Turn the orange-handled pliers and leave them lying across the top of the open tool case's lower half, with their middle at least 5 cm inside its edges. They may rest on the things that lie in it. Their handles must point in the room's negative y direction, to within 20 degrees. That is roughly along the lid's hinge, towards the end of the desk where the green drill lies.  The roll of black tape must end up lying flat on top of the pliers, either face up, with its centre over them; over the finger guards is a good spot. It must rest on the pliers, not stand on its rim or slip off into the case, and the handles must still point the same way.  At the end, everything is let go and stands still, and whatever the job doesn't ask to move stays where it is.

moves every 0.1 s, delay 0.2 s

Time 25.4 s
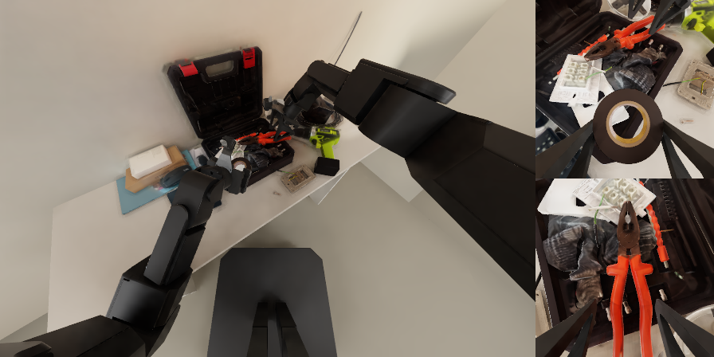C560 R504605361447584487478501598068e567539312 L477601317529567568592500461071e425605227

R526492486500508503508 L517499533497500500490
R520486487501510504507 L516503531495500501490
R516485486502507504500 L515502532496499501490
R518486485501507504508 L515500532497499501490
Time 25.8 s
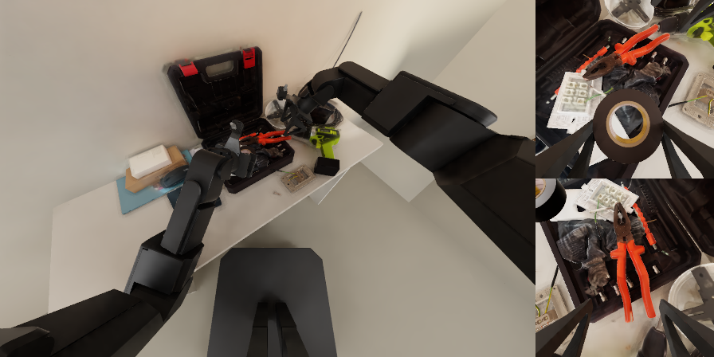C560 R514597360442581497494500600077e586544306 L481599329528570566592500461071e429605240

R519486486500510504508 L516502532496500501490e511491537
R519486486500509504500 L514501532496500501490e509490536
R521487485500508504507 L514503531497500502490
R519487486500509504507 L515507528497500501490
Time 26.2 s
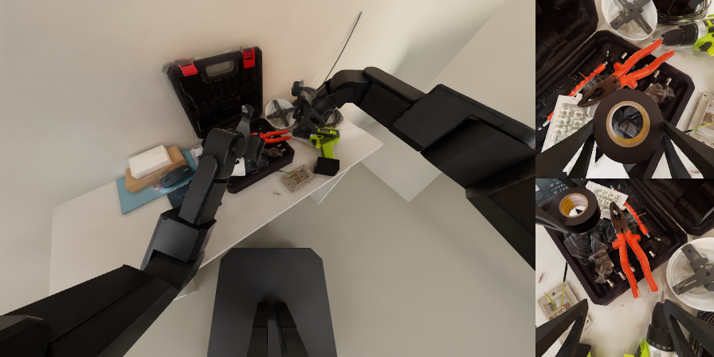C560 R523593356439579506509499600086e601547298 L486598342526573563592500461071e435603255

R517488487501508503500 L516508524496500501490
R510492490501504502500 L509505516
R506492491500503503507 L508506511e502495511
R506492493499504503507 L507509508e500496508
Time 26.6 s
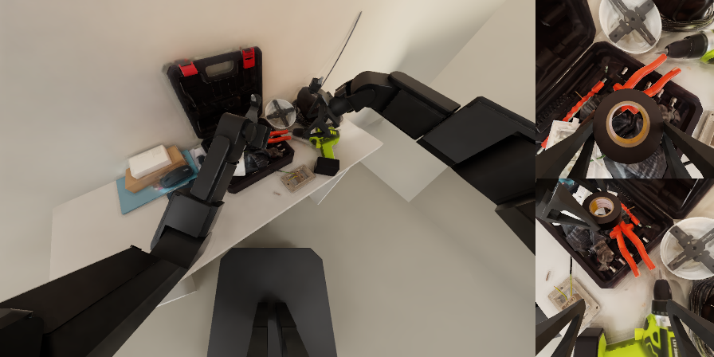C560 R532589353438577515522498597092e612548289 L491599352525576560592500462071e438599265

R509494493499505502500 L505510508
R508495495500504502500e509505489 L502508508
R504495494500502502500e506506491 L502508506
R503496495500503502500 L503507505
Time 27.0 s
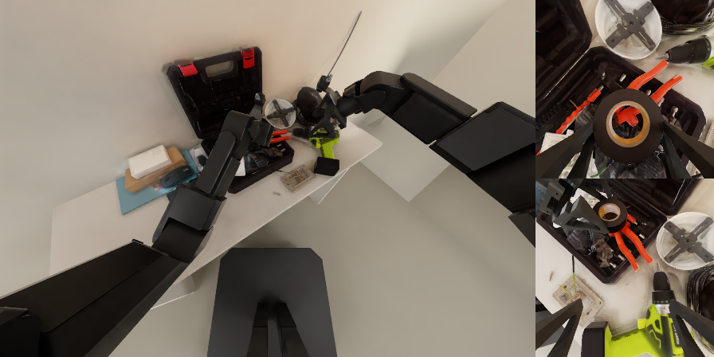C560 R536587351438576519529499596098e616548285 L493601356525576560592500462071e439598268

R505495496500503501500 L504506505
R506496496499503501500 L505505505
R504496497499502502500 L506504504
R501498497 L506502501e500497504
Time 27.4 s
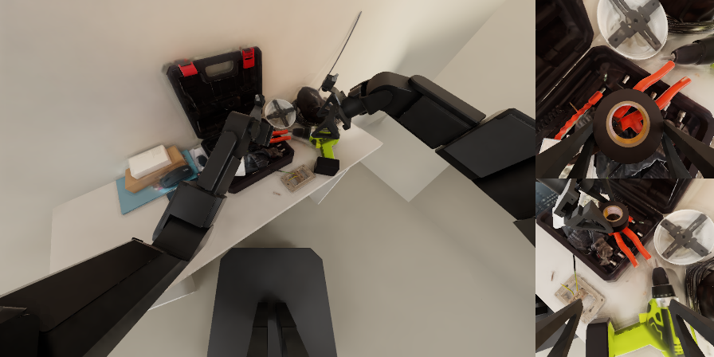C560 R538585350438575522533499595098e619549282 L492604358524576560593500463071e439597269

R500499497 L506501500e499498504
R498499498 L503500501
R499499499
R499499499
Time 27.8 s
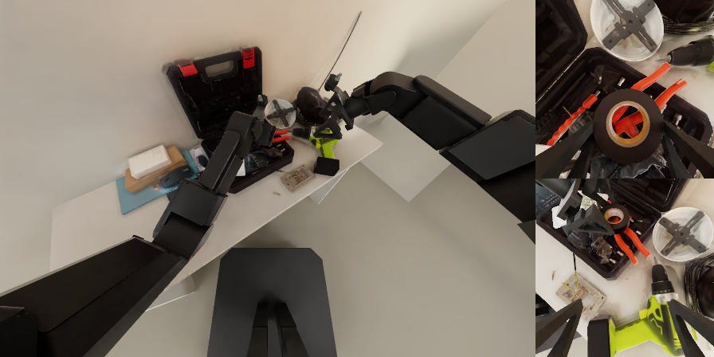C560 R539585349438575523534499594098e620549281 L495604358525576559592500461071e439597271

hold
hold
hold
L499503500
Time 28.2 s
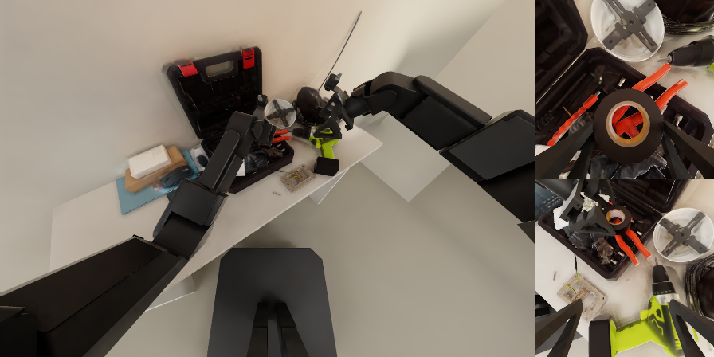C560 R539585349438575523534500594098e620549281 L495604358525576559592500461071e439596271

L499506501
L499506500
L498508499
L499509498
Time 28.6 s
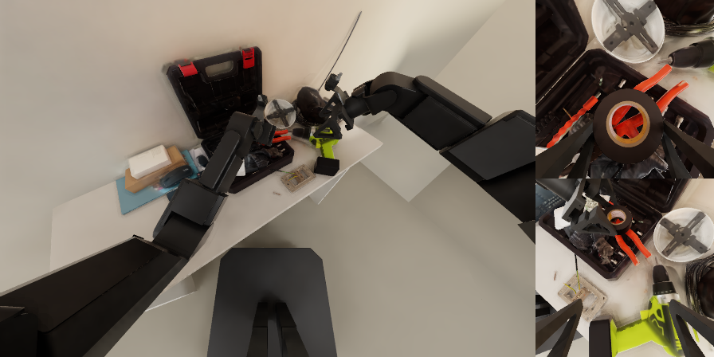C560 R539585349438575522534500594098e620549281 L495605359525576560592500462071e439596271

L499512498
L498513497
L499514496
L499515495
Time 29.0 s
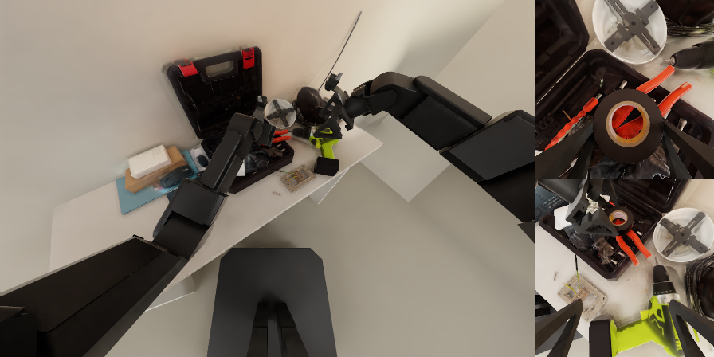C560 R539585349438575522534500594098e620549281 L494606360525575561593500462071e439597271

L499517494
L499518494
L499517494
L500500500500500500490
